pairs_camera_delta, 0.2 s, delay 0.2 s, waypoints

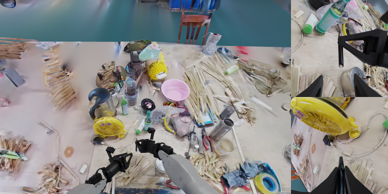R -47 271 859, -72 -5 69, 67 24 70, 10. L -96 325 806, 60 -32 74, 72 -19 -66, 43. Base. Camera 1009, 2 -61 -79

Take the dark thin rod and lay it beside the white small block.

R: position x=+1 y=-1 z=+0 rotation rx=+0.1 ry=-0.6 rz=-0.2 grip=-10 | L: position x=+0 y=+1 z=+0 rotation rx=-0.2 ry=+0.0 rz=+0.1 grip=-1 | base forward=+0 left=+0 turn_left=+0.0
